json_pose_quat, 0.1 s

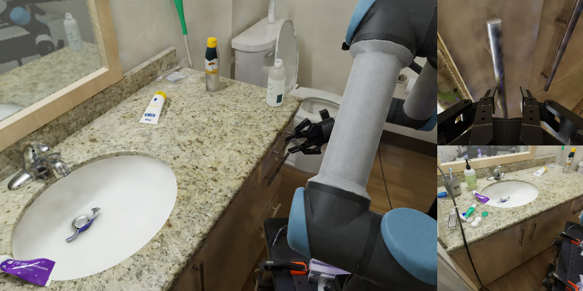R 579 45 -86, -5 92 -39, -26 -39 -88, 30. Camera -321 338 631, 78 -4 -62, -5 -100 0
{"arm": {"position": [0.579, 0.045, -0.086], "rotation": [0.542, -0.829, 0.096, 0.096], "gripper": 0.030}}

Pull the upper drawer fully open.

{"arm": {"position": [0.572, 0.034, -0.084], "rotation": [0.504, -0.849, 0.114, 0.112]}}
